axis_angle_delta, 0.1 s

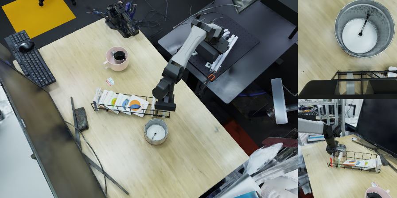R 511 122 79, 32 26 -91, 64 -77 0, 10. Camera 942 470 1245, -30 -33 -89, -74 67 0

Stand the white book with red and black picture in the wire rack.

gripper: 3.5
